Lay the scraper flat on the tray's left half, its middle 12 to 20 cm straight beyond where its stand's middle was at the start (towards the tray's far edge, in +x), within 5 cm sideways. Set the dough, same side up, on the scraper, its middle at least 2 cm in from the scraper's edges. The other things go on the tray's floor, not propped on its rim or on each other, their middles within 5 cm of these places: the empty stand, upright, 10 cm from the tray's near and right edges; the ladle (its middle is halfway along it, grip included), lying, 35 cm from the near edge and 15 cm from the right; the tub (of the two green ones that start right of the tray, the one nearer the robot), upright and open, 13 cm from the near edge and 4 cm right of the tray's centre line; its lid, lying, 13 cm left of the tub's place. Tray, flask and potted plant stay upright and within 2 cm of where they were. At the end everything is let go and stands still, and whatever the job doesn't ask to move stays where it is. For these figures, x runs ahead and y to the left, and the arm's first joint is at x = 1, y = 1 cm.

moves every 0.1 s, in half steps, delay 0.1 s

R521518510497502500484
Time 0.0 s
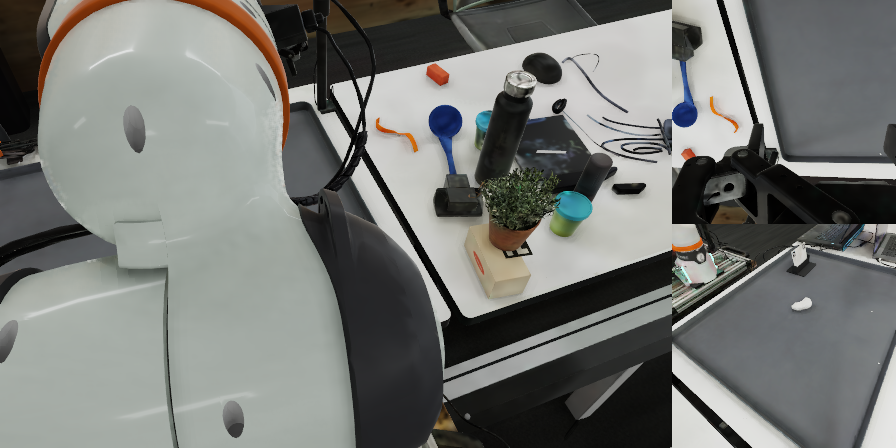C551 R472620408517595525404522485088e482558272

R542538520497502500484
R555548528497504500486
R570556538496504499500
R576560541
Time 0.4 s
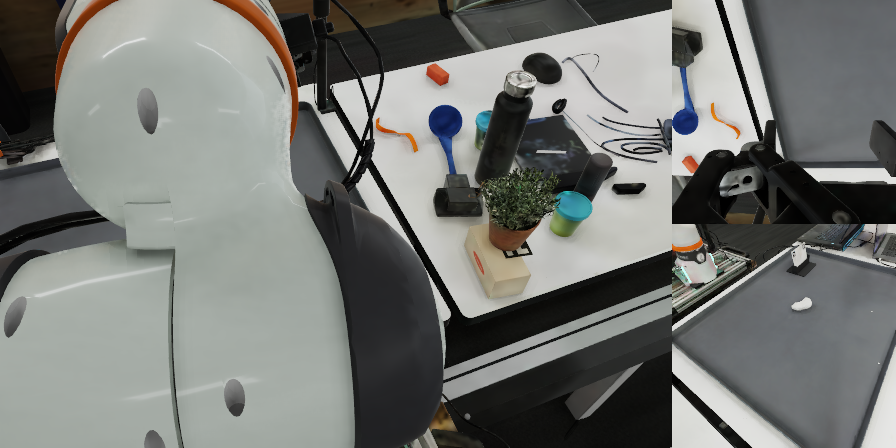C551 R477625409517596523403520487071e482558275

R577558542497502497500
R579560543497502497500
R579560543496502496500
R579560543
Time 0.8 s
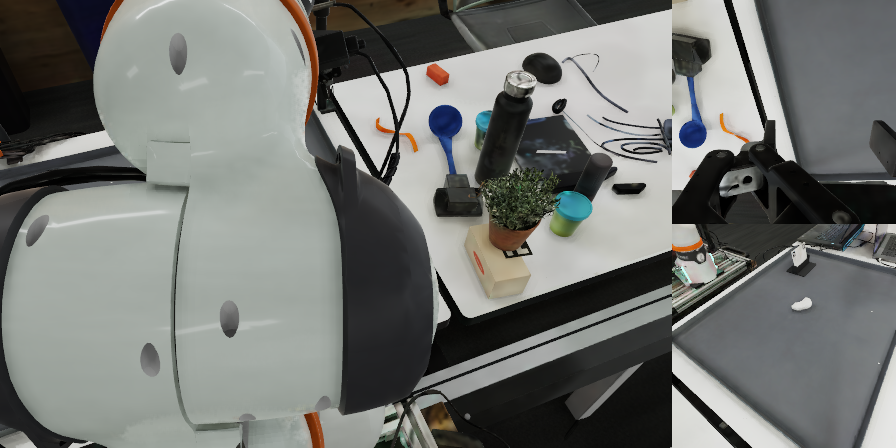C551 R487634414518596520403520489071e482556282

R579560543494500497500
R580560545
R580556545494502497500
R581554549
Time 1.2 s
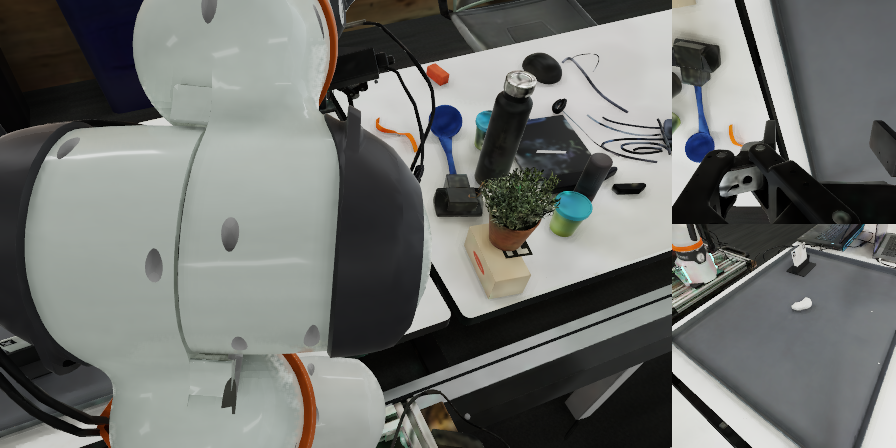C551 R497644419518597517402520490071e482555290

R581554552496502496500
R581552552496502496500
R581554552
R581556552496502499500
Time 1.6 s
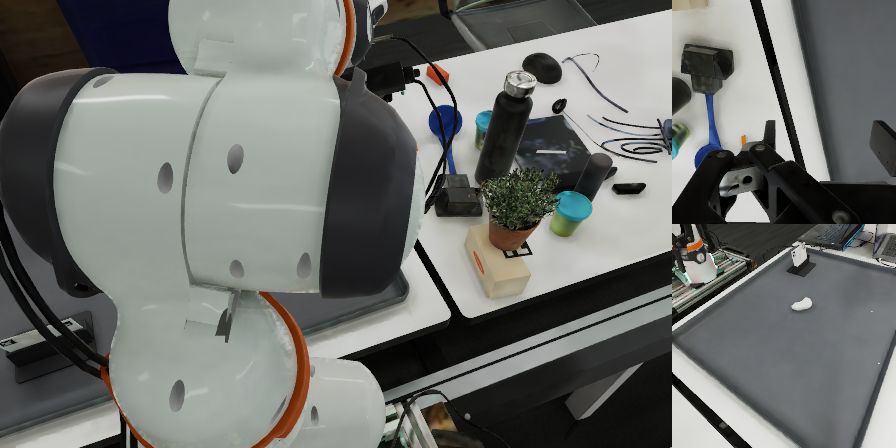C551 R508653423519597514402521492071e482555300

R580556553496502499500
R580556553494502500500
R578556555
R578556555496502501500
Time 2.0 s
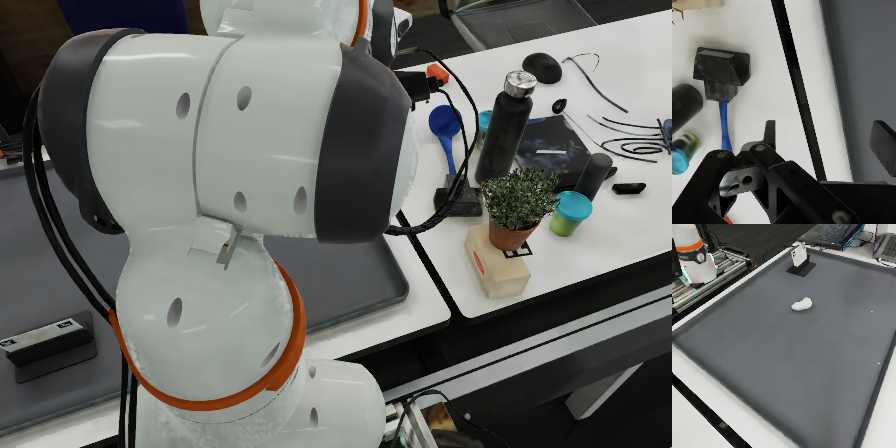C551 R518662428520597511402521493071e483557311

R578558555496502501500
R580558556496504499500
R580558556
R580558556496502499500
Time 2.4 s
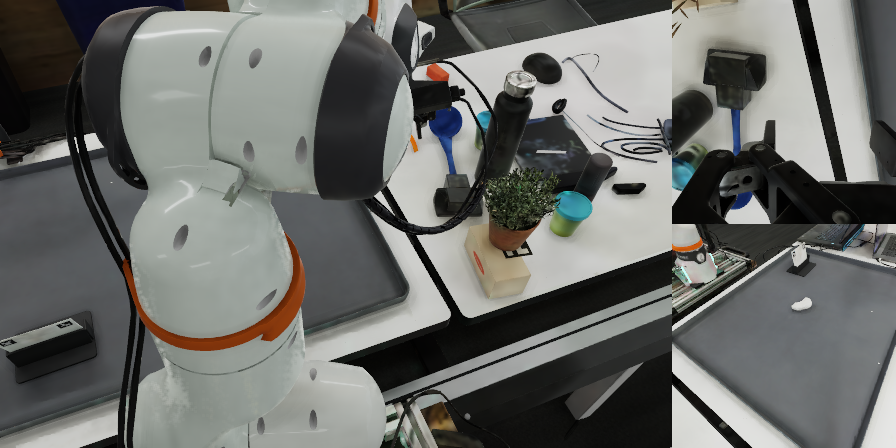C551 R527670432520598509402521495071e483560321

R581560555496502501500
R581558555496502501500
R583558556497502500500
R584560558496502499500
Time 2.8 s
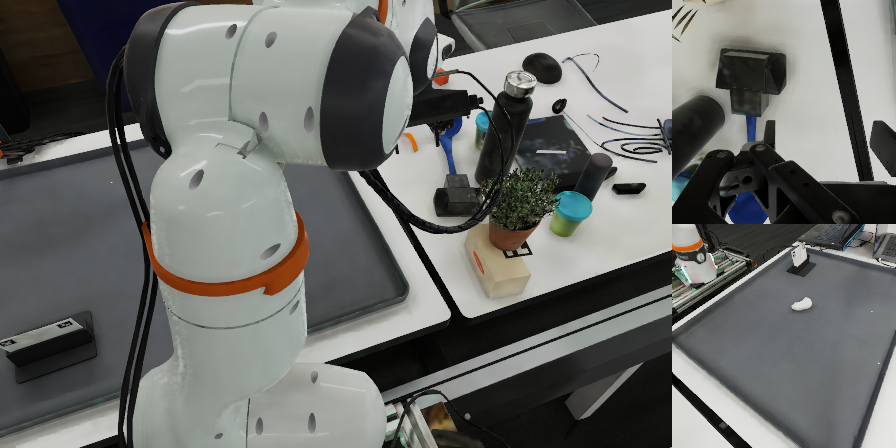C551 R538680438520598505402520496071e485566334

R581560558
R581560558497502500500
R580562556497502500500
R576558555497502500500
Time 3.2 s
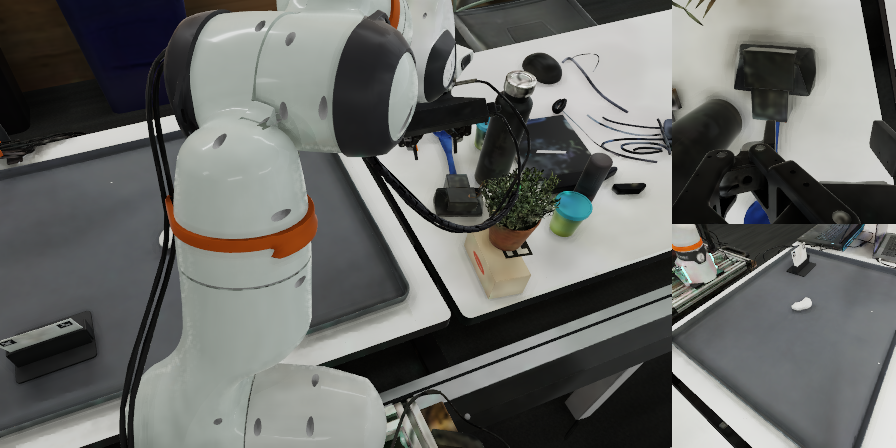C551 R549688443521598502402521498071e488573344

R559544546
R543542539
R531538532
R524534527
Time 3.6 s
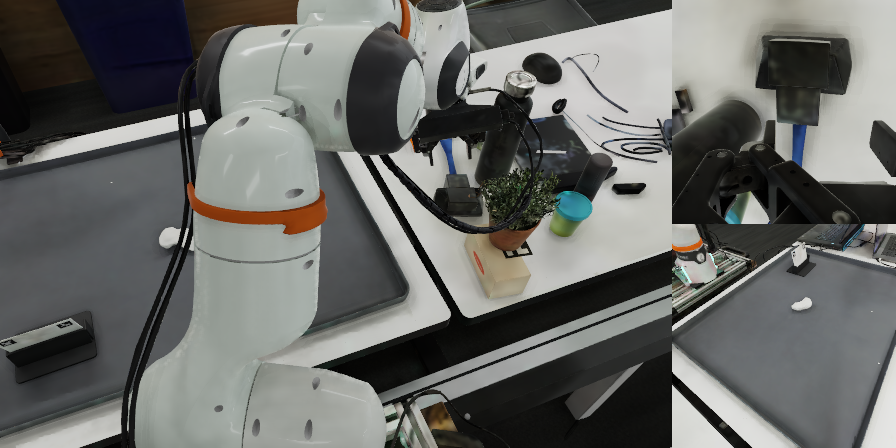C551 R556696446522598500402522499071e491580351

R521530524
R519526523503500503500
R518522524
R517518523
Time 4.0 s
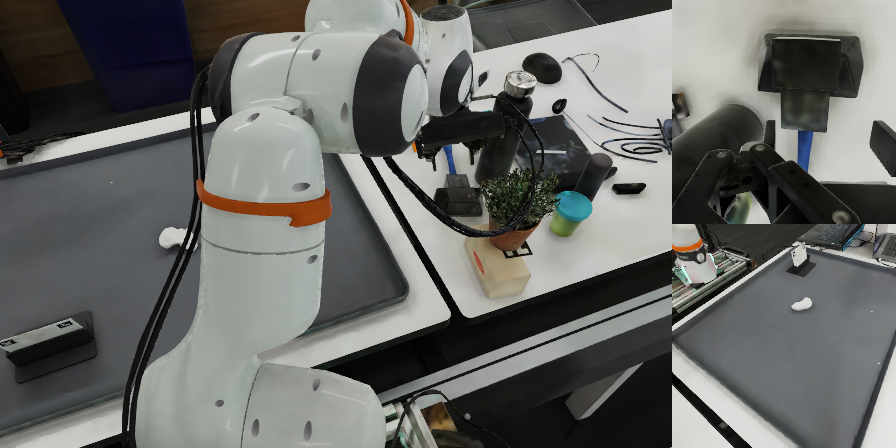C551 R558700447522598499402522499071e493583354

R517516523
R515516521
R514516520
R512510519
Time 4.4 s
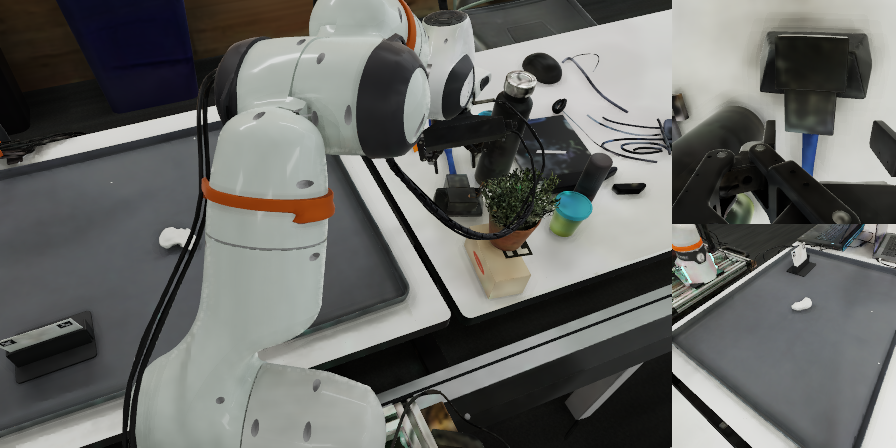C551 R559703448522598499402522500071e494585356

R510506519
R507502518
R505500517
R505498517
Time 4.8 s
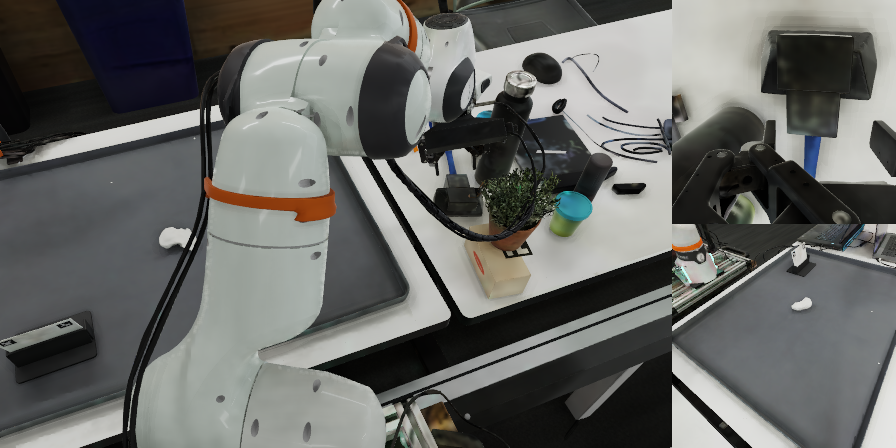C551 R560704448522598499402522500071e494586356

R507498516
R507500513
R506500509
R503502506
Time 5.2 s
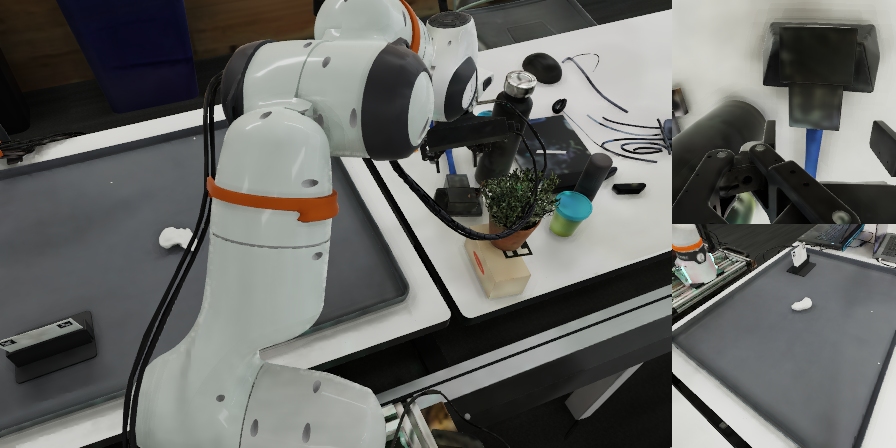C551 R561703450521598501402521499071e495587356

hold
hold
hold
hold
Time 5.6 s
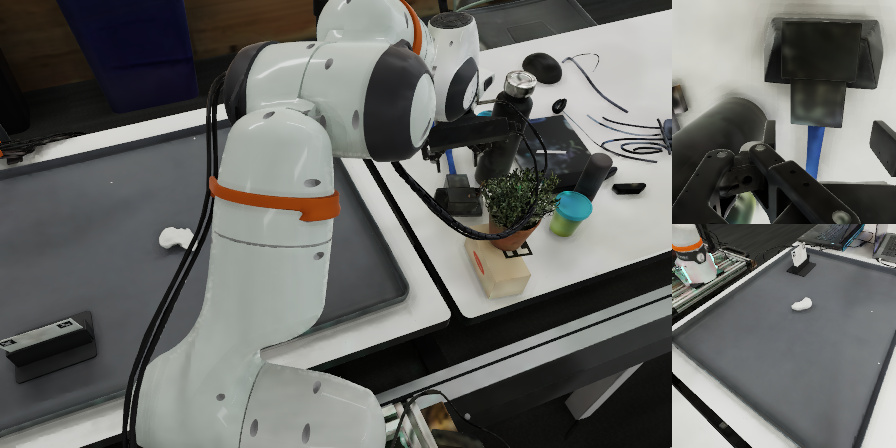C551 R561704450520598501402520499071e495587357

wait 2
R504528499503500500500
R509558497507500499500
R511570497508500500500
R511580494506500500500
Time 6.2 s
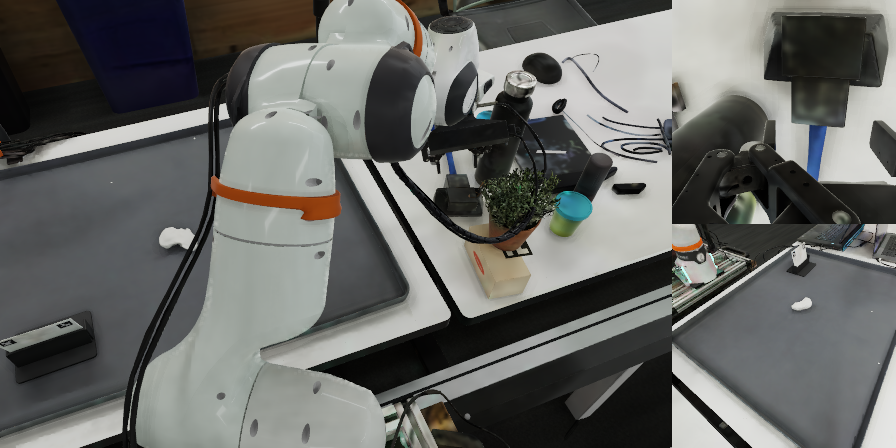C551 R562709451521598504402521500071e496589358

R511574494
R506548497503498500460
R501524499501498501460
R497506500500498500460
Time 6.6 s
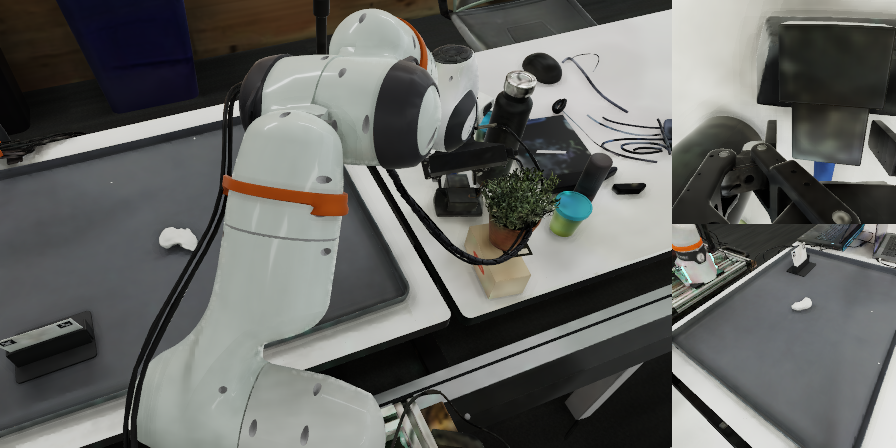C551 R563718450521598505402521500060e498593360

R497496500500500500460
R497494500500500500460
R497494497500500500460
R497494497500500500460
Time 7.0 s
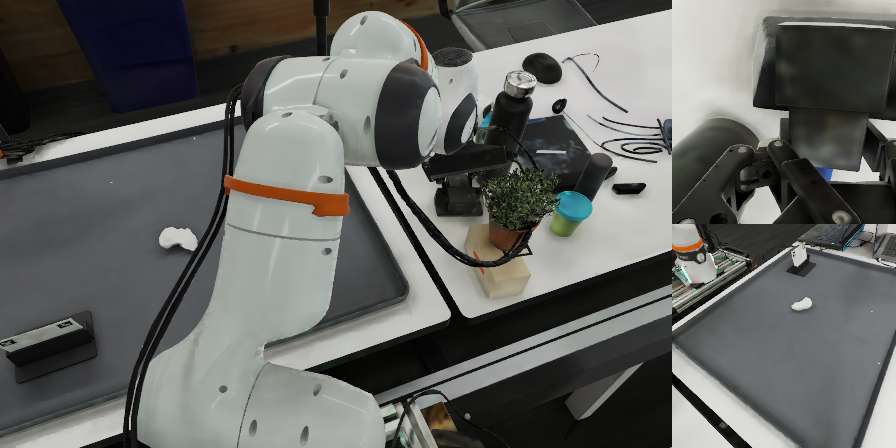C551 R563718450521598505402521500052e498594361

R496494496
R489458494
R480420491
R475396488
R469384480497500500460
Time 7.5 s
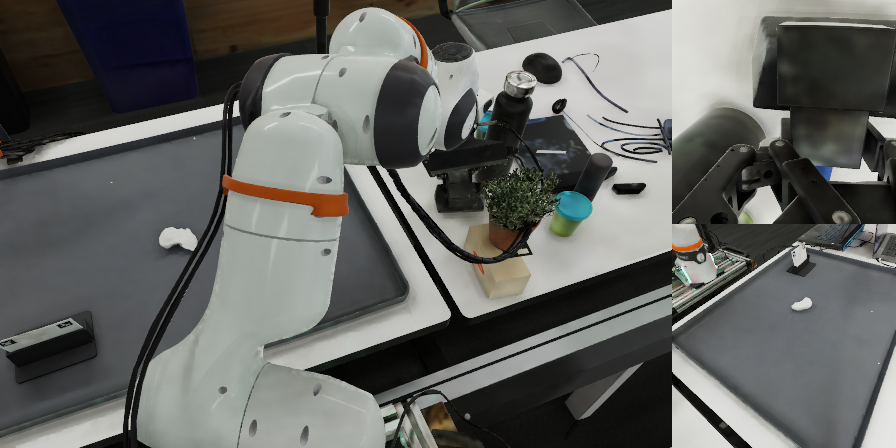C551 R563712453521597508402521500051e497591359

R474414470494500500460
R484448463492500500460
R492480460492502500490
R498496463490502498490
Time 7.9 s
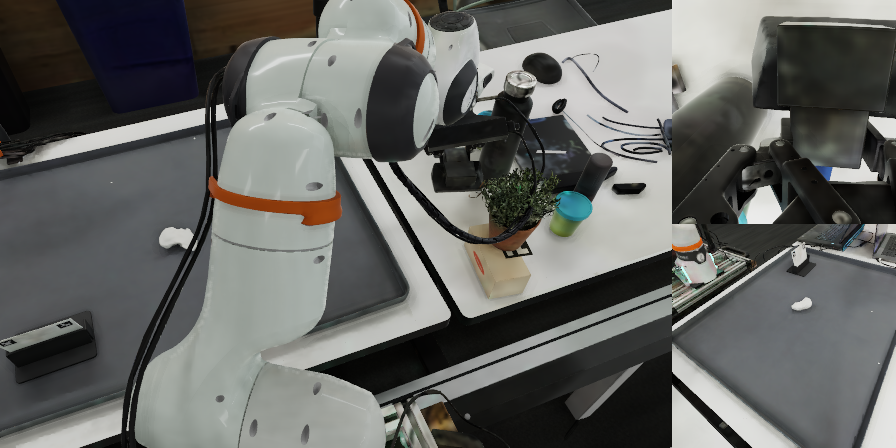C551 R560701453520598509402520500051e495585355

R499502467492502497490
R499498470492502497490
R499494476494502497490
R496492484
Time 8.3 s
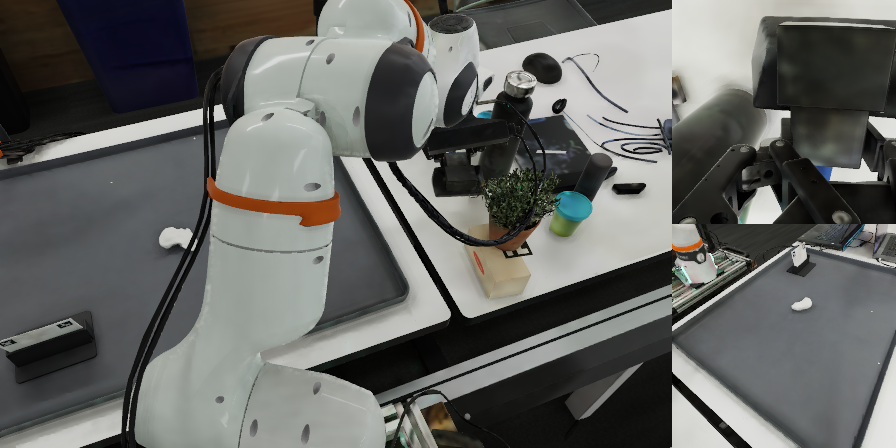C551 R560703450521598506402521498051e495584354

R496490493
R497494497
hold
hold
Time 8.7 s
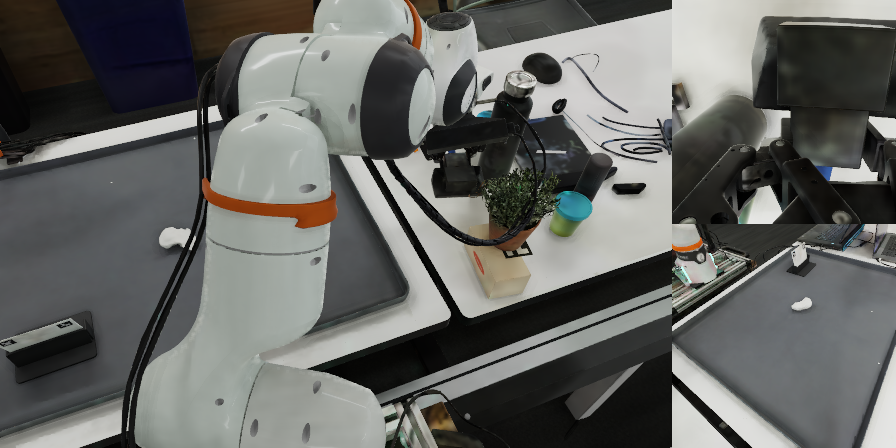C551 R559701449521598505402521499051e494583354

R501504501
R503504503
R501502504
R501502504
R501502504
R501502504
R501502504
R501502504
R501502504
R501502504
R501502504
R501502504
R501502504
R473502498501498501490
R444502491500496503490
R425502486
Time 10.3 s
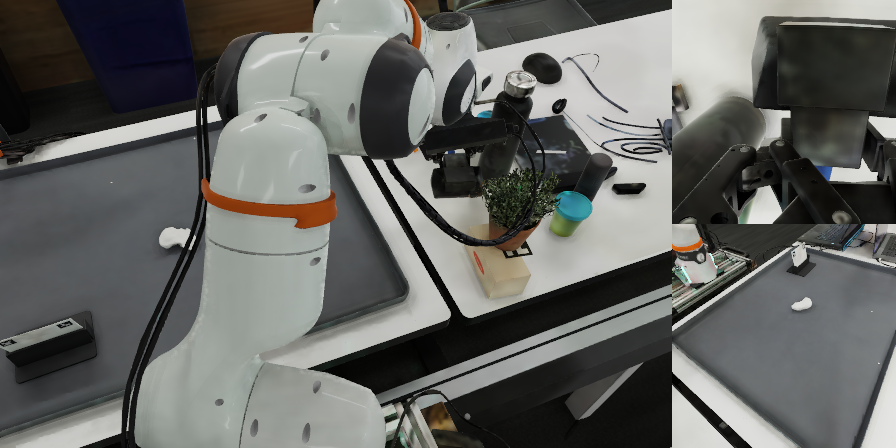C551 R558702449521598505402521499051e493583353

R407498479501496504490
R397492472501496504490
R394488466503496506490
R394486463504496504490
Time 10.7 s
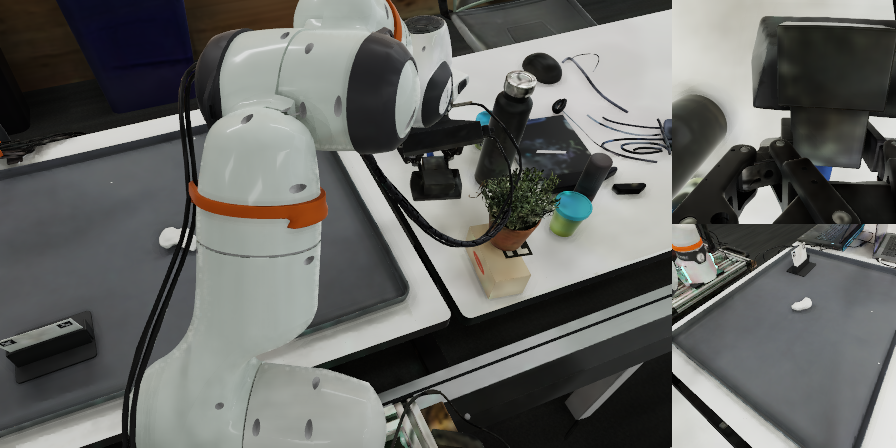C551 R544703448520598504402520497050e489580352

R394486460504494504490
R396486459504494504490
R394488458503496506490
R394488460503496506490
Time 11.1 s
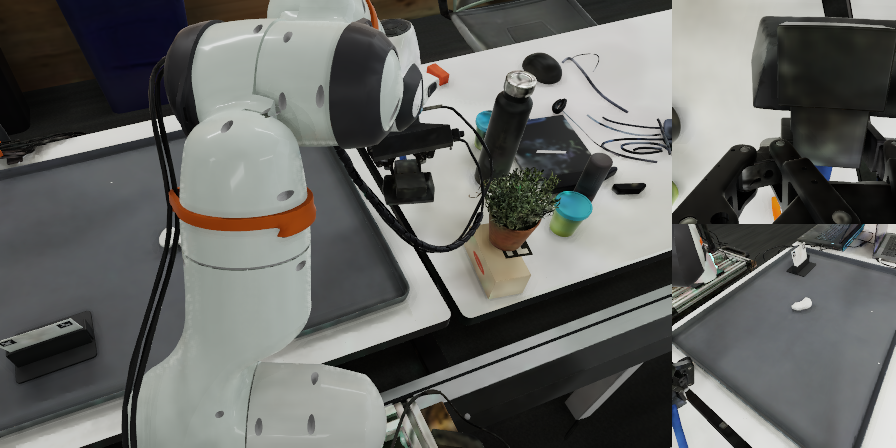C551 R530703445518598504402518494050e484576348

R396488462503496506490
R396488462503496506490
R396488462503496506490
R399488462503496506490
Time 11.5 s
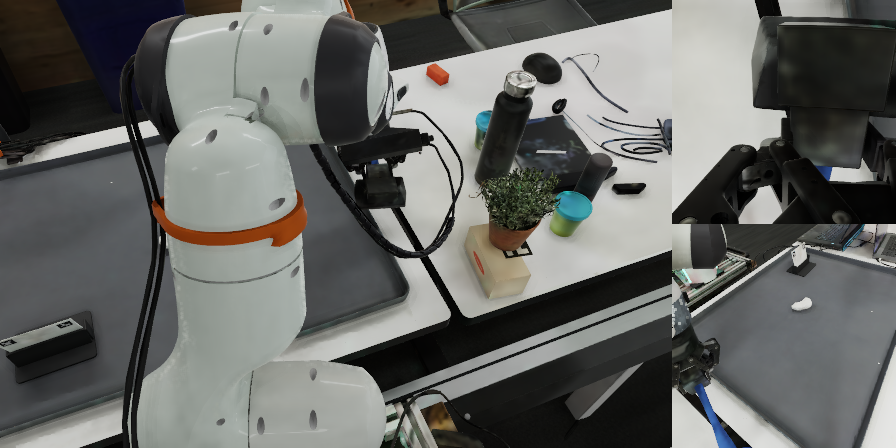C551 R515703442516599504402516492050e480572344

R399488462504496504490
R399488462504494504490
R399488462504494504490
R399488462503496506490
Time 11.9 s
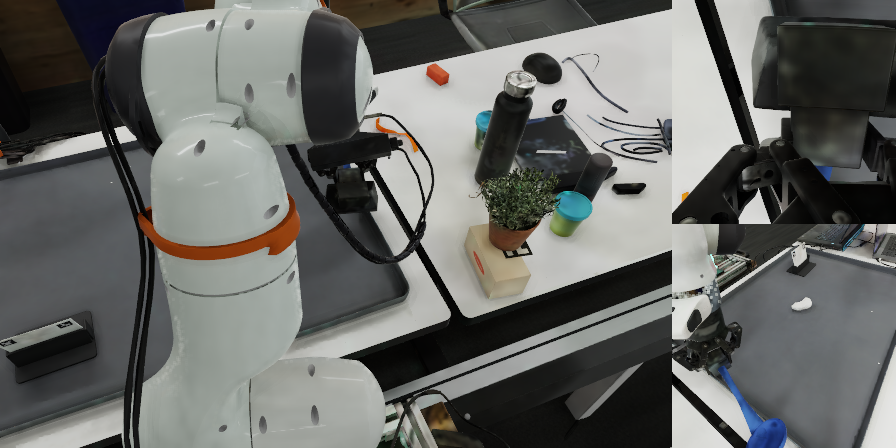C551 R502703439515599505402515490050e477570341

R400488463503496506490
R403488463503496506490
R403494463503496506490
R403498463503496506490
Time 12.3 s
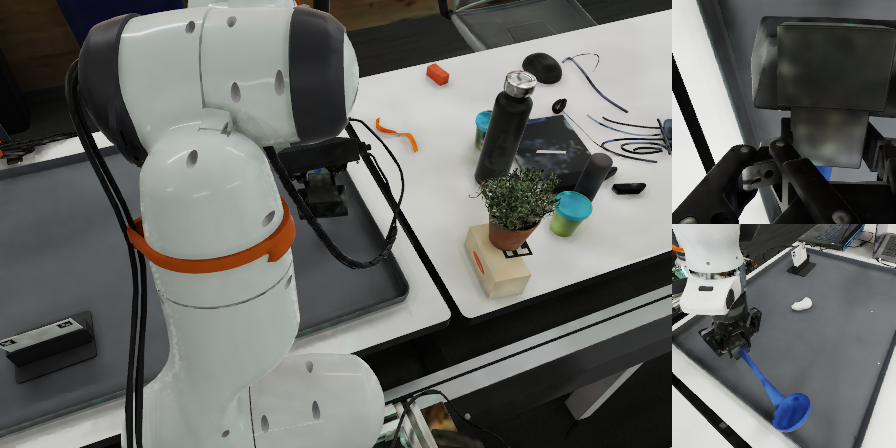C551 R485702435513599505402513487050e474568338

R407502465503496506490
R434500472504496504490
R452512477504498504490
R466522480
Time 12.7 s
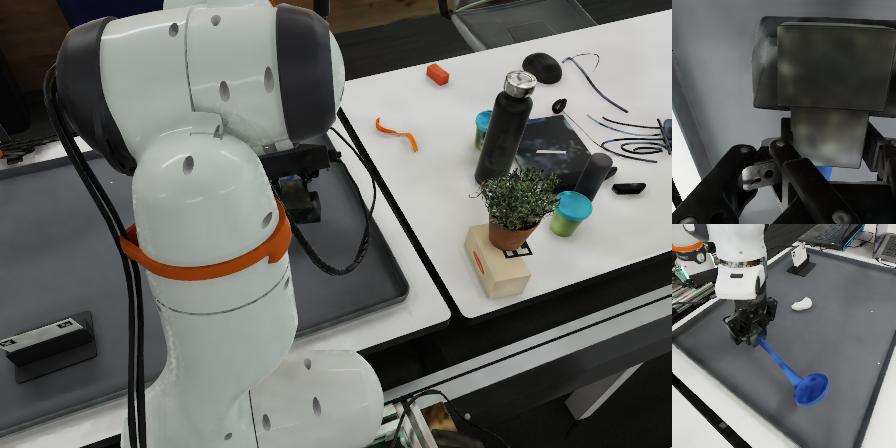C551 R473704432511599505402512485050e472567336

R473528481
R476532484
R480524488
R487524493
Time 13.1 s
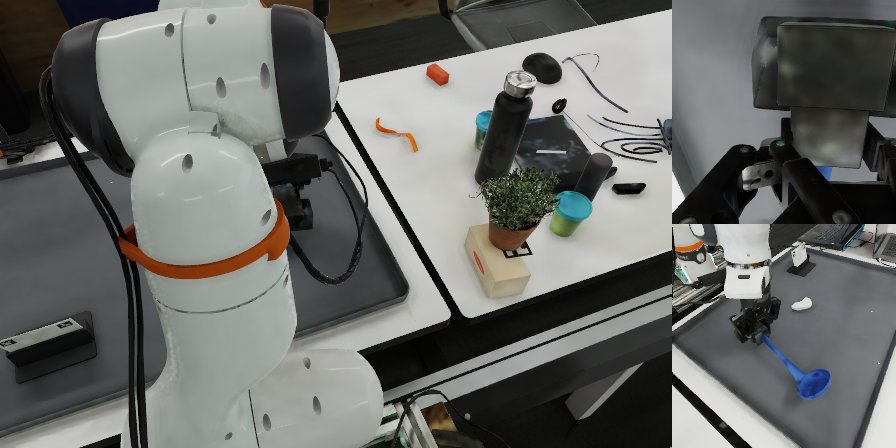C551 R470708430510599506402511485050e471568337

R492522494
R493522496
R493524496
R493524496
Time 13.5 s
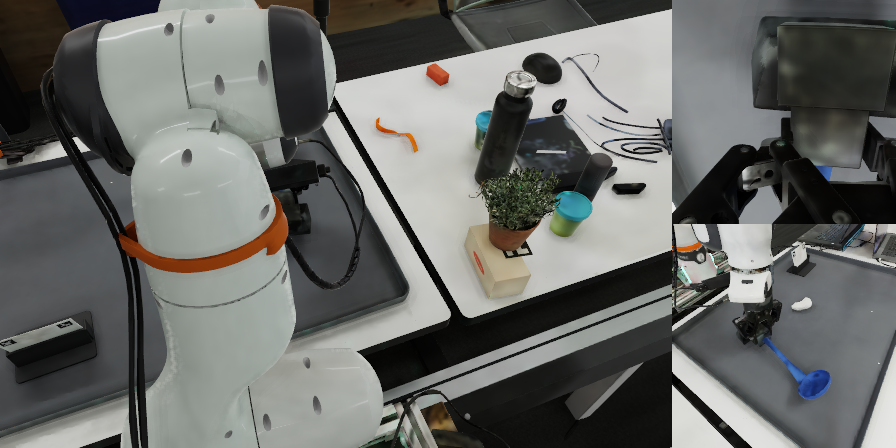C551 R470710430510599506402511485050e470569339

R493524496
R493520496
R494512497
R494506497
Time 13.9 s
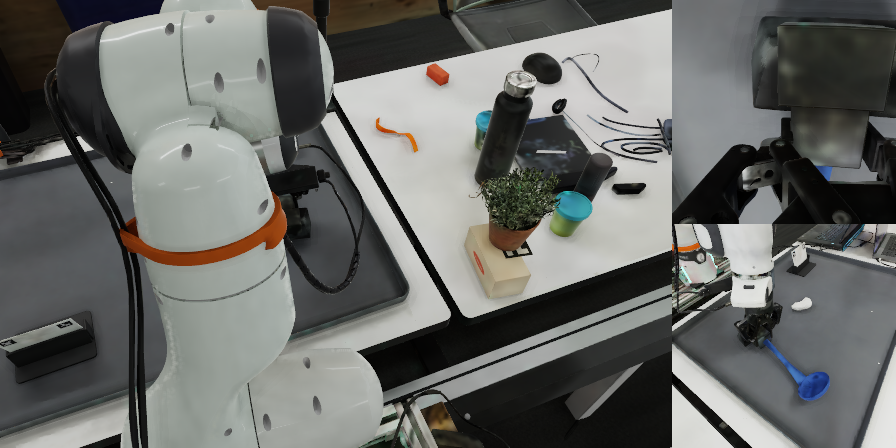C551 R470713430510599506402511485050e469570340

R494502497
R494502497
R494502497
R496502496
R499502496
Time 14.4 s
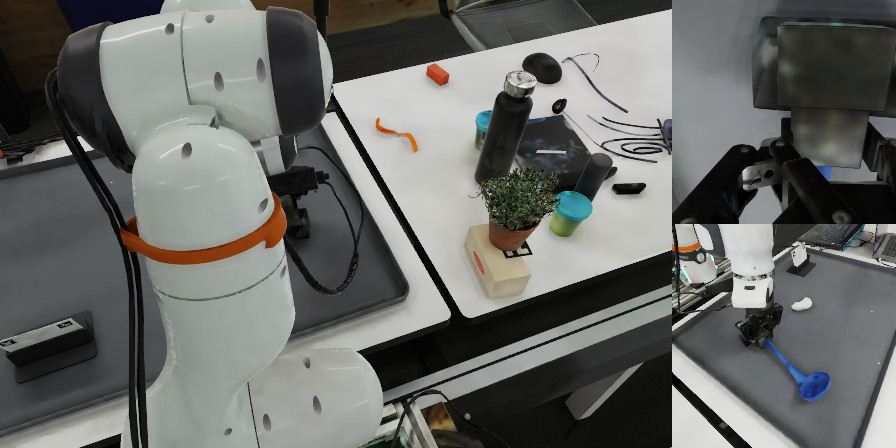C551 R469713430510599507402511485050e469570341

hold
hold
hold
hold
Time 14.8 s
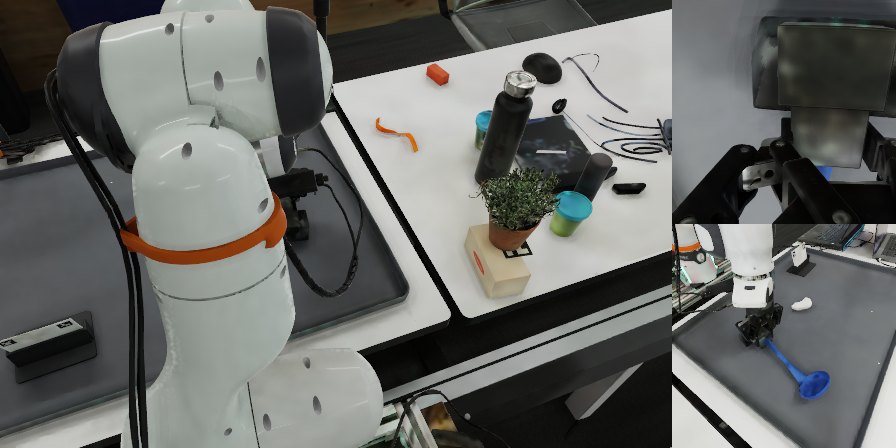C551 R469714430510599507402511485050e469570341

hold
hold
hold
hold
hold
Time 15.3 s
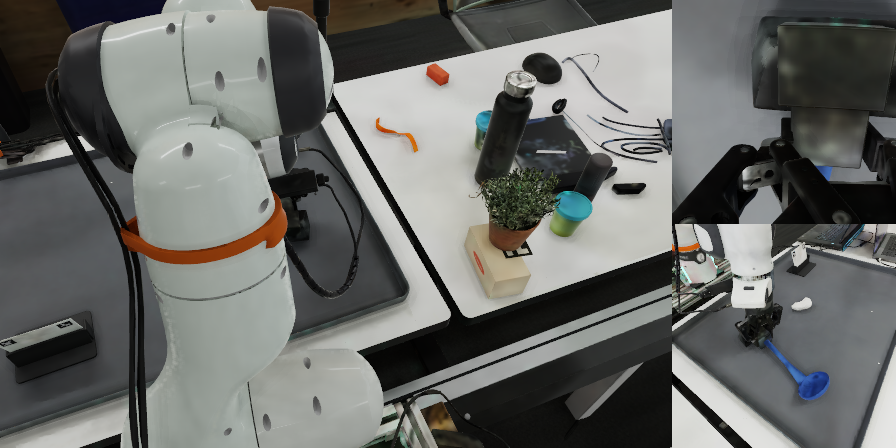C551 R469714430510599507402511486050e470570341

R499496499500498500524
R500496500500498500524
R500494500500498500524
R500494500500498500519
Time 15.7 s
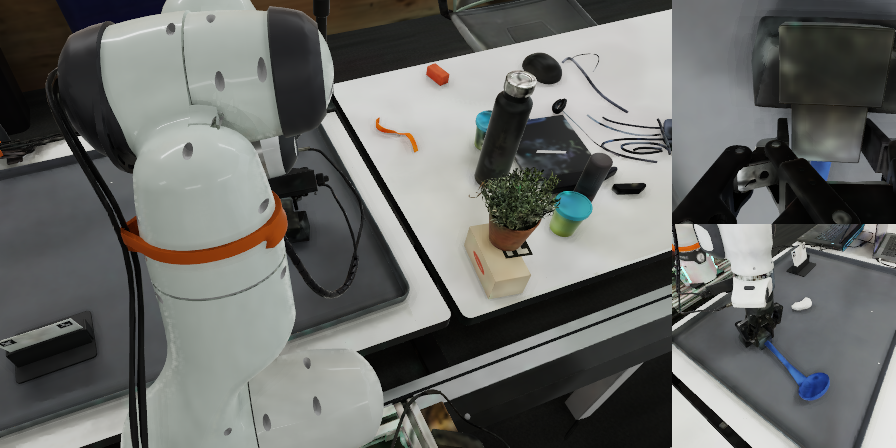C551 R469713430510599507402511485064e470570340

R499470496500498500510
R497446491
R511420489497498500514
R527404482494500500514
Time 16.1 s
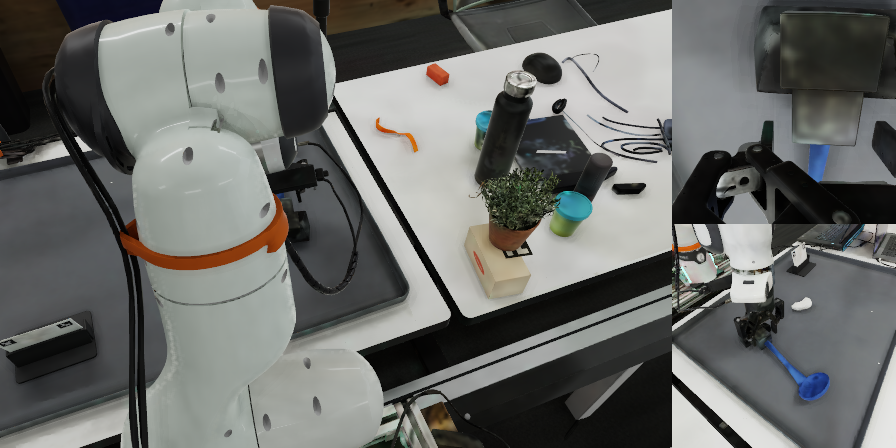C551 R469708431509599509402510485076e471568337

R555416482494500500512
R578434483493500501500
R589456483493500501500
R596472484491500503500
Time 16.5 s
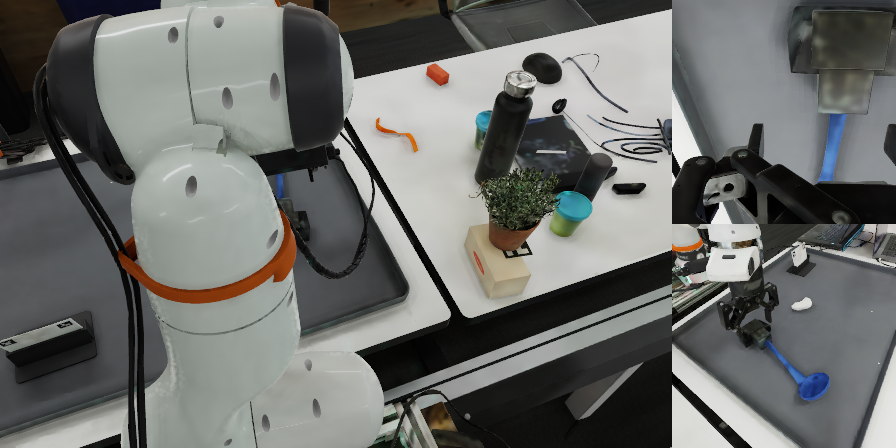C551 R478696432509599509401511487088e474563330

R594480487491500503500
R588482490491500503500
R586480494493500504500
R586478500491500506500
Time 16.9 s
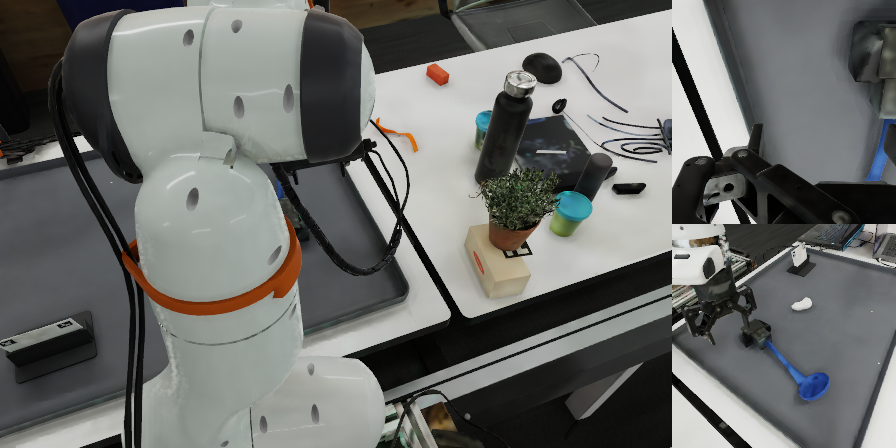C551 R493692431510599509401511489088e478562328

R586476503491500506500
R588476504491500506500
R588478507493500507500
R585478507493500507500
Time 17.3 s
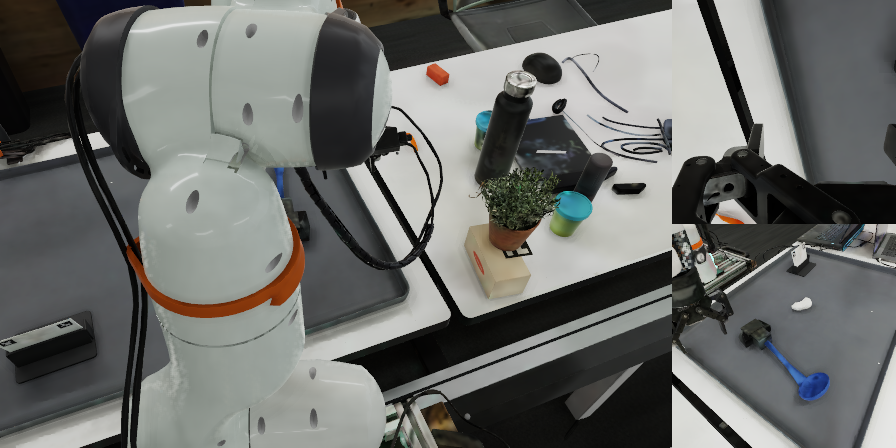C551 R505689431510599507401510490088e481562327

R586480508493500507500
R588482510493500507500
R588484512494500506500
R589486514494498506500
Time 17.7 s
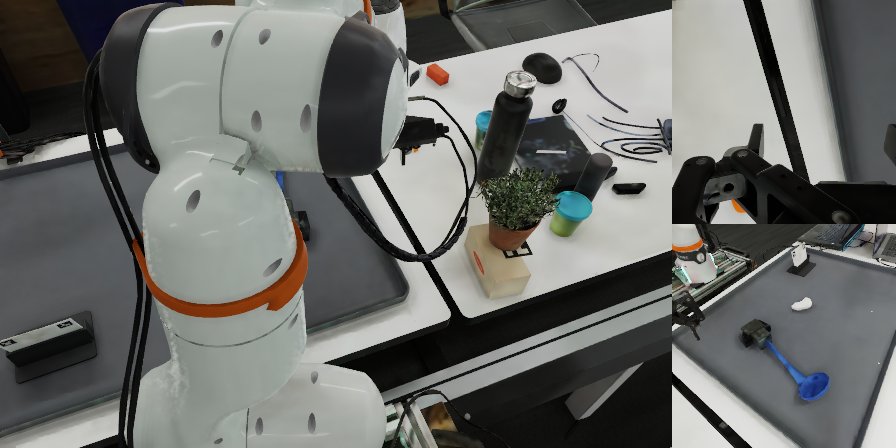C551 R519684431509599507401509492088e483562327

R589490517493498507500
R589490517493498507500
R589490520493500507500
R590490521493500507500
